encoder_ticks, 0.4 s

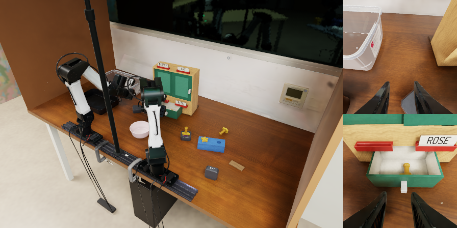R joints 44 104 45 21 28 22, 370 -5 82, 82 14 -55, 16 -99 -2, 36. L joints -6 84 29 22 -13 -7, 381 238 109, 83 12 -55, 14 -99 0, 34. Camera -598 -742 901, 67 47 -57, 57 -82 -1
2545,3230,2556,2281,2365,2298,36,1978,2999,2374,2294,1898,1965,34

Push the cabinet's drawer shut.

2556,3268,2515,2348,2392,2304,36,1978,2999,2374,2294,1898,1965,34
